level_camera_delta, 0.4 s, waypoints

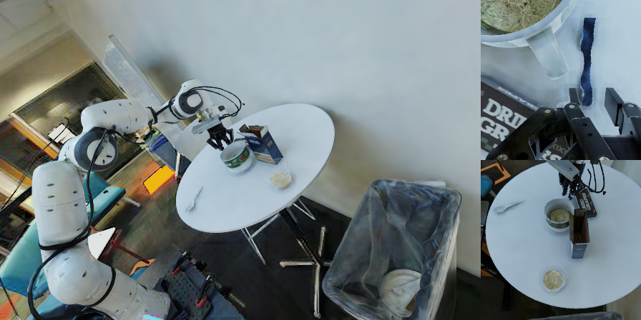R -344 487 902, -2 97 -25, -99 0 11, 32. Camera 519, -29 50 81, 87 50 0

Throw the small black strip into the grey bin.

R501514497502500500499
